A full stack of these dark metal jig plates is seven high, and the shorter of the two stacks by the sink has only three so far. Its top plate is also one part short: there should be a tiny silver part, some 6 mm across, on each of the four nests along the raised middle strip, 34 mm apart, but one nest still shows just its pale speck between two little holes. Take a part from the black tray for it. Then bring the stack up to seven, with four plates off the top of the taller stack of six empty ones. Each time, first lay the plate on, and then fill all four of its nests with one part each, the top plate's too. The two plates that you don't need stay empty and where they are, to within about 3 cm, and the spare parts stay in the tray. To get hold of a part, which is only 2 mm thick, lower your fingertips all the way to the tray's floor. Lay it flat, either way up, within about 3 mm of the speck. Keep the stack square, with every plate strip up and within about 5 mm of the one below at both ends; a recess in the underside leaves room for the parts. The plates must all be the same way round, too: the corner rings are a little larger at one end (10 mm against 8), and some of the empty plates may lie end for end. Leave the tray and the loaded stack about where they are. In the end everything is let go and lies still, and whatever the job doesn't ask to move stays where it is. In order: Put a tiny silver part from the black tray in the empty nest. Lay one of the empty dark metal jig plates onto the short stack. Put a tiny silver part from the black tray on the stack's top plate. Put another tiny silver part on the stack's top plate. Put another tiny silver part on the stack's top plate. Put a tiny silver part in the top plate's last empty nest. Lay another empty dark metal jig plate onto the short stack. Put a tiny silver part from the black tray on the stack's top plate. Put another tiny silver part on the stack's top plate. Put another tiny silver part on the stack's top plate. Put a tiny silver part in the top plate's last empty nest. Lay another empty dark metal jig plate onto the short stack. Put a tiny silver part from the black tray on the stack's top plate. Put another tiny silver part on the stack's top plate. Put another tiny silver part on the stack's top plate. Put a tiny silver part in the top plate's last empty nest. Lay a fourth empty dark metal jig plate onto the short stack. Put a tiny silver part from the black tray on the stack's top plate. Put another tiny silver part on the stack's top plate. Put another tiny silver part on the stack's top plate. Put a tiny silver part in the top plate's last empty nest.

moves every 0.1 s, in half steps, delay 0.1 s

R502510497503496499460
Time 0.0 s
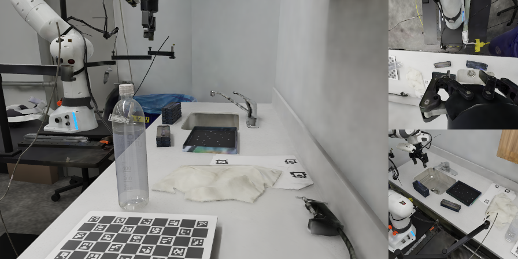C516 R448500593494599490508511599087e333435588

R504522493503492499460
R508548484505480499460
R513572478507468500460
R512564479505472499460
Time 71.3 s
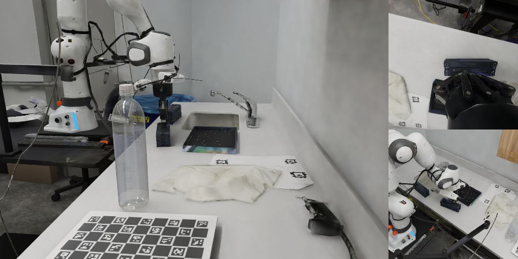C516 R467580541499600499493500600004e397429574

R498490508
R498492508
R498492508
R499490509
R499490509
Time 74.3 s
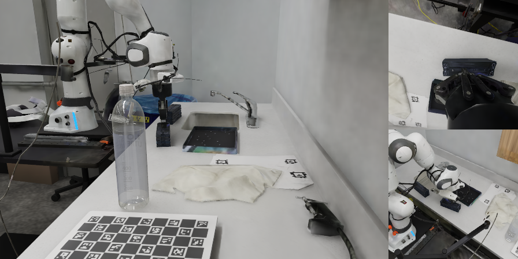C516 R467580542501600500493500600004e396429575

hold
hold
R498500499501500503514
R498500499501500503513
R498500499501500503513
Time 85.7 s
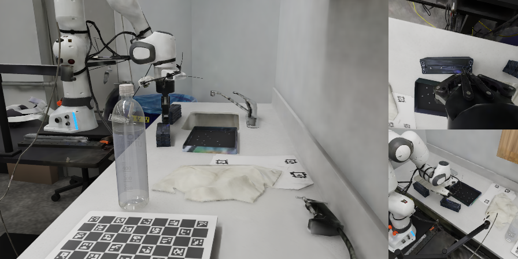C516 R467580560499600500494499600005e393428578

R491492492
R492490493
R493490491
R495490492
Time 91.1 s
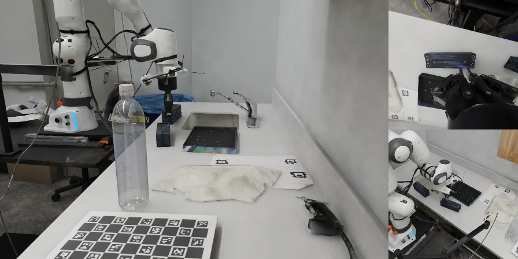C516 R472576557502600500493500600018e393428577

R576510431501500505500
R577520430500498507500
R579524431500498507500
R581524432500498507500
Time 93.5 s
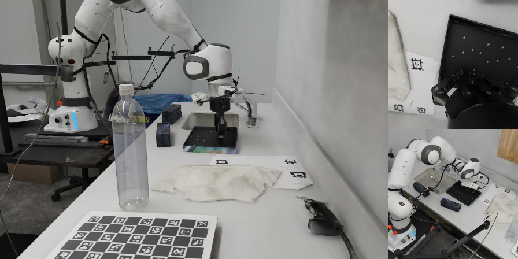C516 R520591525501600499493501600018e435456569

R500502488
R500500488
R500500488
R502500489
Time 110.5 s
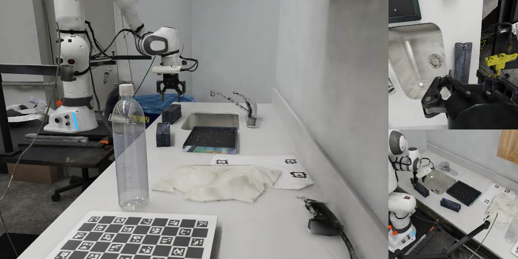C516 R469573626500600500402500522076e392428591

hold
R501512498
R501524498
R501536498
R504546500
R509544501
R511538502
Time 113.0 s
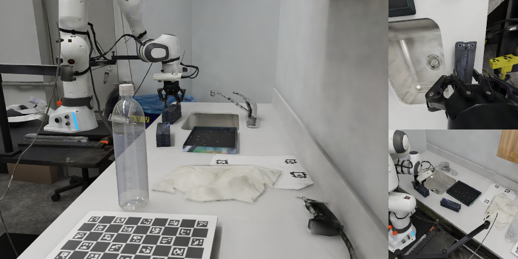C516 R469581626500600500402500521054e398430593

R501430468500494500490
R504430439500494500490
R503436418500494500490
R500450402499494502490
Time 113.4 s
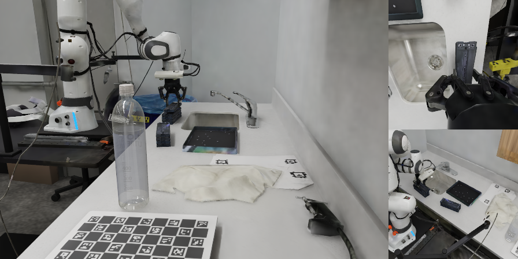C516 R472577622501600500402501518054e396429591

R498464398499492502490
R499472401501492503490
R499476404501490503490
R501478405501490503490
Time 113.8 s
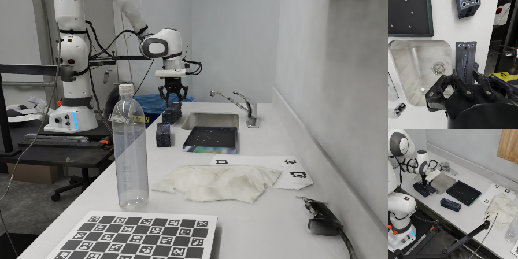C516 R473575606501600500401501513054e393428587

R503476406501490503490
R504476407502490501490
R506476408502490501490
R505478410502490501490
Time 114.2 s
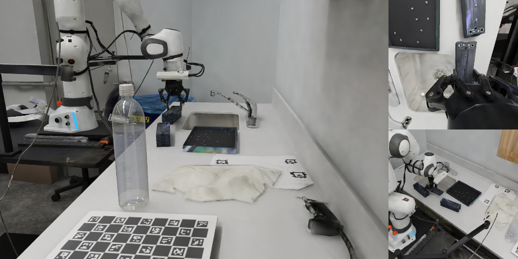C516 R475576593500600499400500508054e393428585

R507480411502490501490
R509480412502490501490
R512482409502490501490
R516484414502492501490
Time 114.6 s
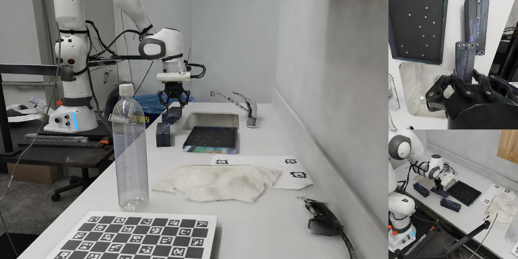C516 R475576578500600499400500502054e393428582

R518484439503494502490
R518486450503496502490
R519486460503496502490
R517486464
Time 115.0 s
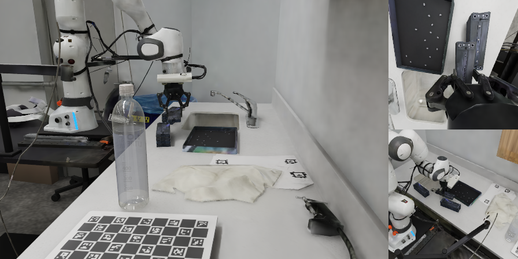C516 R476576565501600498400501496054e394428579

R517486468505498503490
R515486474
R514486480505500503490
R513484489505502503490
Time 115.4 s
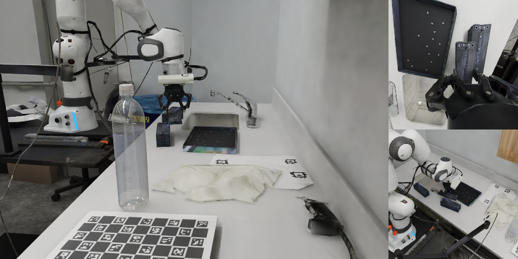C516 R477576559501600498400501493054e396429578

R513484494505502503490
R511484493505502503490
R512482491505502503490
R512482488505502503490
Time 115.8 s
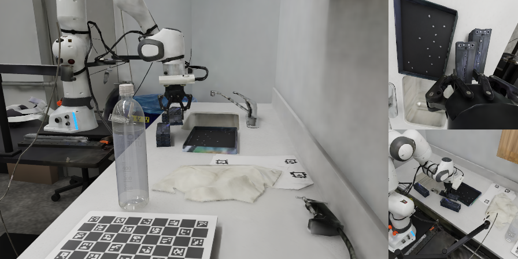C516 R478577557501600497400501492054e397429578

R511482493506502501490
R511482497508504502490
R510482503508504502490
R510482506507504504490
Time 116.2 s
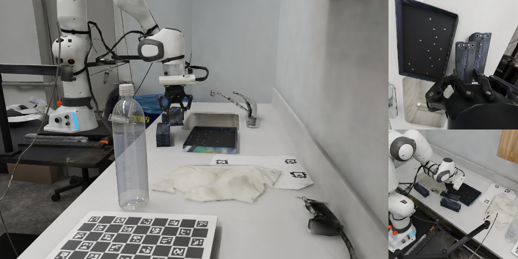C516 R478577554501600498400501491054e397429578

R509482508505504503490
R509482508505504503490
R508484507506504501490
R505488508
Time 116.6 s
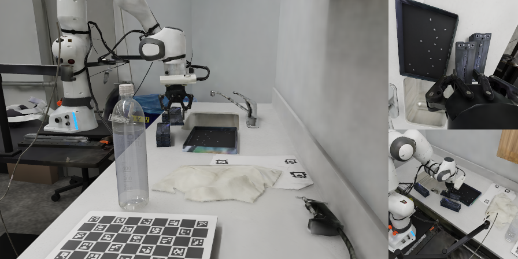C516 R479576554500600499400500492054e398429578

R500492507
R497496505
R495496504
R496496502
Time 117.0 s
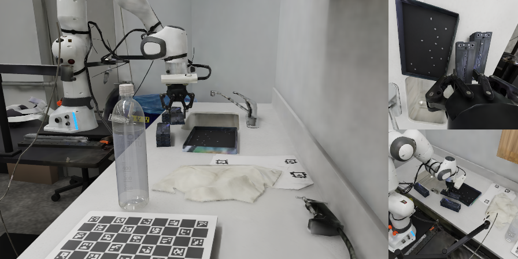C516 R479575555500600500400500493054e398429578

R496496502
R496498502
R496498502
R495500501
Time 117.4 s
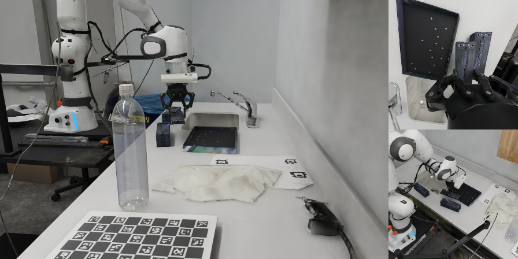C516 R480574555500600501400500493054e397429578

R495502501
R495502501
hold
hold
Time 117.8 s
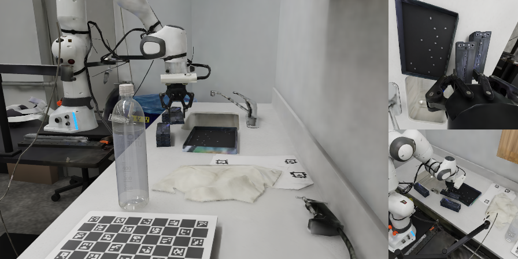C516 R479574555500600501400500493054e397429577

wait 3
R492502490
R481504484
R459506471
R447506464
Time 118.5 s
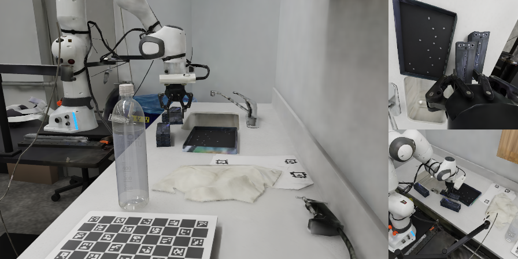C516 R477575555499600501400499493054e396429577

R450504463
R455506466
R463506468
R470508473
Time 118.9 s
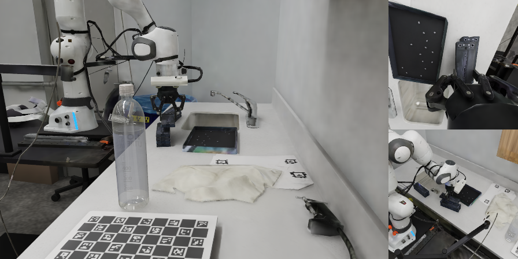C516 R470576551499600502400499494054e393428576

R477508477
R485512479
R491516483495498497490
R497518486
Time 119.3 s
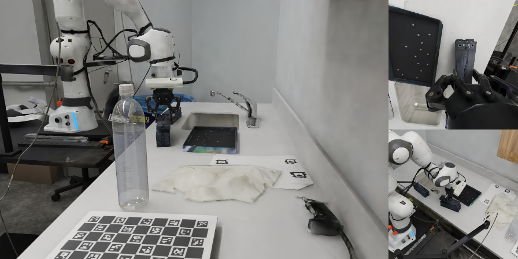C516 R466577549499600502400499494054e391428575

R499516486
R501516487
R504516486
R504516486
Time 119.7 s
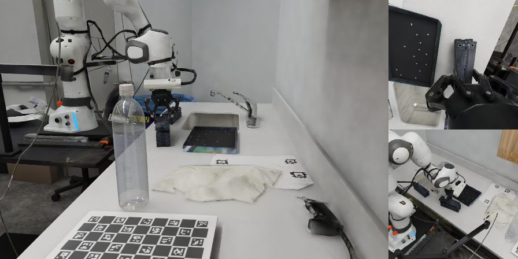C516 R465578549500600502400500493054e391428575

R507516485
R507516485
R507516485
R507516485
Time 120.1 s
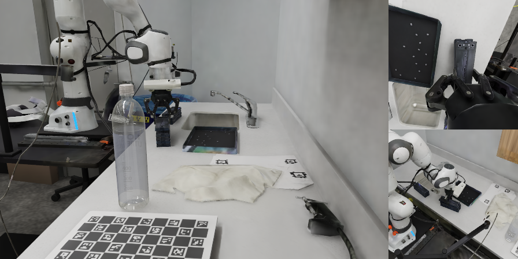C516 R465579549500600502400500493054e392428575

R505516487
R507516488
R507516488
R507516488
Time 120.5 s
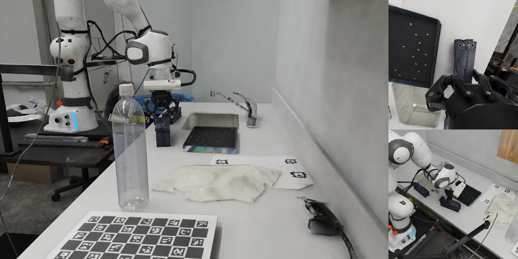C516 R465579548500600501400500493054e392428575

R507514488
R507514488
R507512488
R507512488
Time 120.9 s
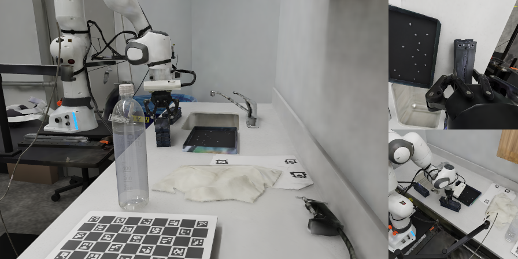C516 R465580548500600501400500493054e393428575

R506512490
R505508491
R506504494
R507500497
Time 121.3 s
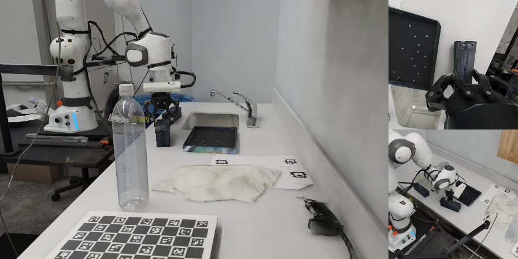C516 R465581547500600500400500493054e395428575

R507500500
R506500501
R503500502
hold
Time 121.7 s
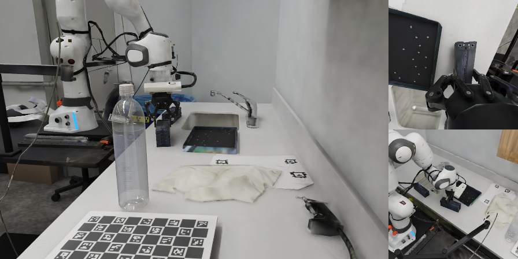C516 R466581546500600500400500493054e395429575

hold
hold
hold
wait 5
R498500503501500503516
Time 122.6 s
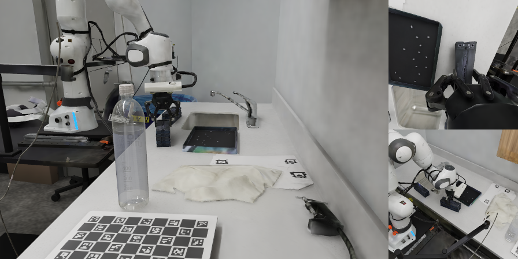C516 R466581547501600500400501493054e395429575

R498500503501500503516
R498500503501500503516
R497500501501500503511
R496500500
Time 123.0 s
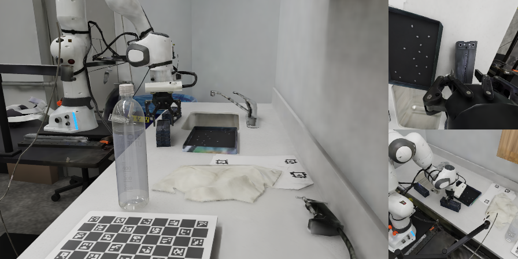C516 R466581547500600500400501492069e395429575

R496500500
hold
hold
hold
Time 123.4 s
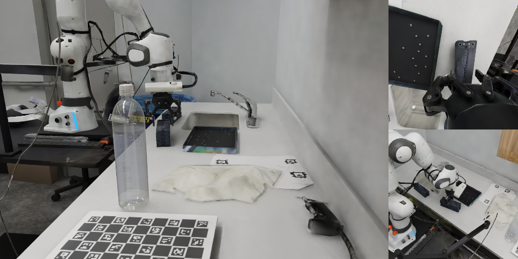C516 R466581547500600501400500492070e395429575

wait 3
R499488497
R499474497
R502450497
R507426497
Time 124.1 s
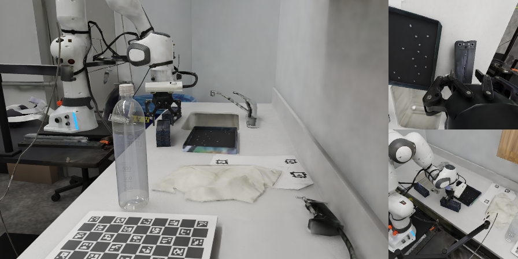C516 R466581547499600501400499493070e395429575

R526430492499514497460
R544442489500530496460
R562470481499538497460
R576494478498538499460
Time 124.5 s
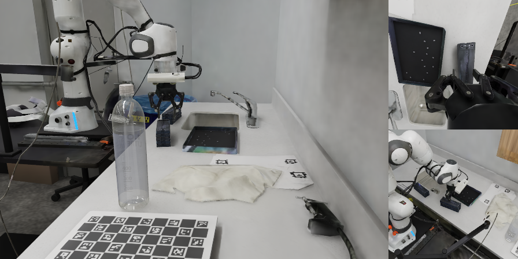C516 R471572546500600501400500502052e390427575

R580512480500534500469
R590526482502536501479
R595536485501538503489
R586534489501534503500
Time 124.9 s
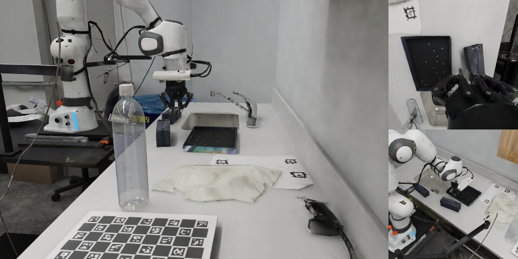C516 R481571542501600500402501520018e397429575

R589536488501536503500
R593536488502538501500
R582530491502534501500
R588530490503532499500
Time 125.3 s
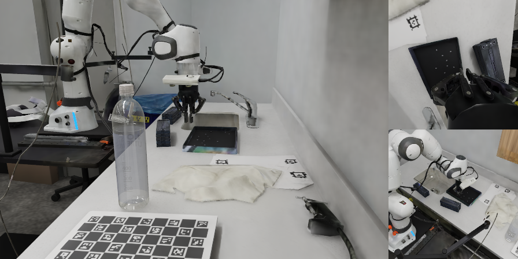C516 R493575539500600499407500538017e409434575

R592532490503534499500
R590530491503532499500
R593538488503534499500
R591542489503534499500
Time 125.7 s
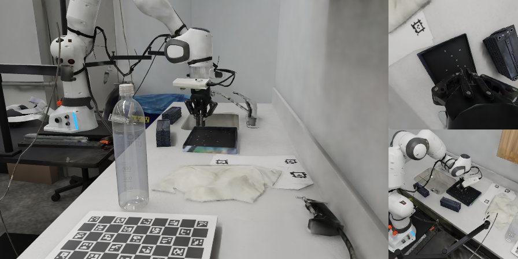C516 R504578537500600499415500553017e419440575

R585544490503534499500
R571548494503530499500
R556548496503524499500
R545546499503520499500
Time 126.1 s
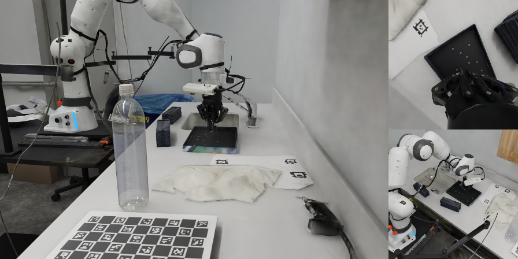C516 R514583534500600499424500565017e427447575

R534536502503516499500
R524530503503510499500
R517526506504506498500
R512524507
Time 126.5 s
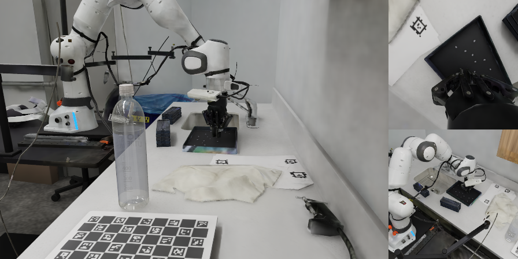C516 R517587533499600498429500570017e432451575

R511520509
R510516506
R511512504
R511512504
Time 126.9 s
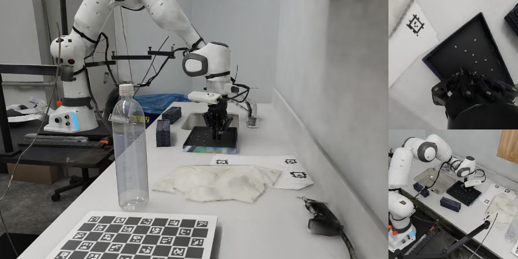C516 R517590534498600499429500571017e433453575

R511510504
R511512504
R511512504
R511512504
